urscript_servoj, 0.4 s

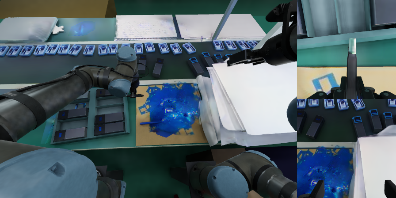R joints -72 -54 -111 -77 83 14, 378 -343 427, 50 1 -87, 3 -100 1, 88. L joints -101 -99 -115 -56 88 -101, 454 62 98, 0 0 -100, 100 1 0, 18. Camera 72 -1 750, 47 -3 -88, -4 -100 1
servoj([-1.2530, -0.9448, -1.9358, -1.3507, 1.4444, 0.2480]) # right
rq_move(0) # right
servoj([-1.7621, -1.7292, -2.0127, -0.9797, 1.5437, -1.7684]) # left
rq_move(203) # left

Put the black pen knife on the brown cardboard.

servoj([-1.9387, -1.8817, -1.9161, -0.9193, 1.5416, -1.9446]) # left
rq_move(255) # left
